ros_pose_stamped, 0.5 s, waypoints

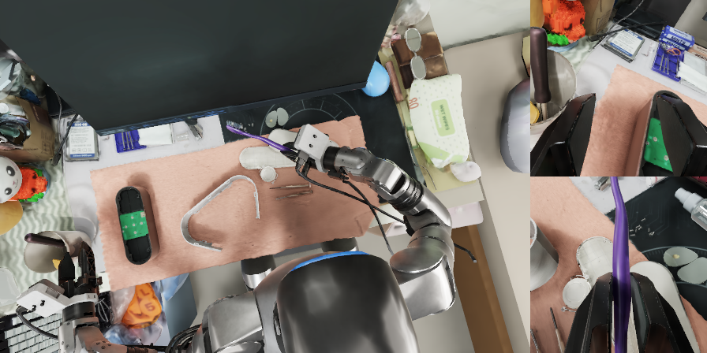R 264 -18 82, 43 71 -56, 81 -57 -11, 12. L 146 433 147, 90 14 -41, 27 -92 27, 43. Camera 165 55 750, 8 -2 -100, -22 -98 0
right_pose: {position: {x: 0.2636, y: -0.0184, z: 0.0819}, orientation: {x: -0.795, y: -0.384, z: -0.392, w: 0.257}}
right_gripper: {position: 0.0120}
left_pose: {position: {x: 0.1462, y: 0.4332, z: 0.1471}, orientation: {x: 0.818, y: 0.190, z: 0.542, w: 0.038}}
left_gripper: {position: 0.0429}

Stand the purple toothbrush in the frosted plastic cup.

right_pose: {position: {x: 0.2360, y: 0.0992, z: 0.1064}, orientation: {x: -0.679, y: -0.491, z: -0.414, w: 0.355}}
right_gripper: {position: 0.0000}
left_pose: {position: {x: 0.1904, y: 0.2874, z: 0.1381}, orientation: {x: 0.714, y: 0.223, z: 0.528, w: 0.401}}
left_gripper: {position: 0.0502}
